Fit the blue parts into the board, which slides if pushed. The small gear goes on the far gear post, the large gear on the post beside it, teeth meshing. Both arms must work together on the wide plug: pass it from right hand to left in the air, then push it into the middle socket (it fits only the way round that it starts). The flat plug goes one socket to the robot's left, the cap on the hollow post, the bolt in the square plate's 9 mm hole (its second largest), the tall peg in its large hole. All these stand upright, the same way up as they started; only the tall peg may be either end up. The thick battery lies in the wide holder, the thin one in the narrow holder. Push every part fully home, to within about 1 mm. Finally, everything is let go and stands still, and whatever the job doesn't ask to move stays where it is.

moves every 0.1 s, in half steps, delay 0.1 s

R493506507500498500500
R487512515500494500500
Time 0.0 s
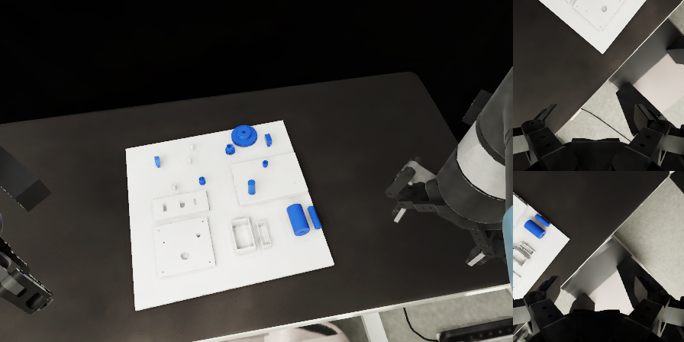C555 R555614305500600503581502441085 L433615293499600502579502439085

R469528533500486500500
R453542548498480500500
R431562570498472500500
R416580587498464500500
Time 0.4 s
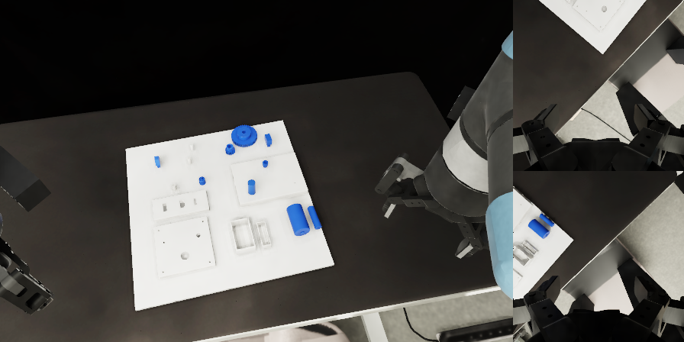C555 R553616308500600504582502443085 L433615293499600502579502439085

R398598605498458500500
R385610618496452500500
R371620629496446498500
R363626638496442498500
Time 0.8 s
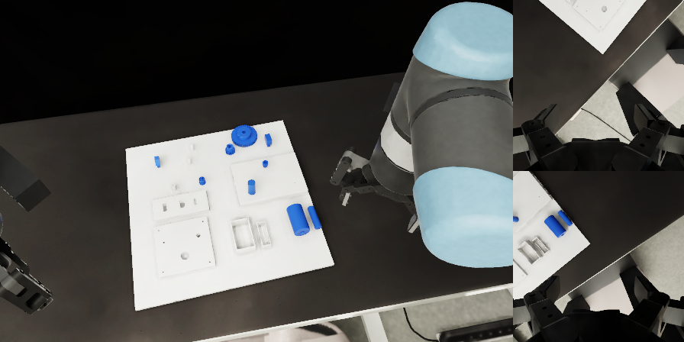C555 R541627321499600503591502459085 L433615293499600502579502439085

R358630643498440498500
R354632645498440498500
R356632645498440498500
R358630641498442498500
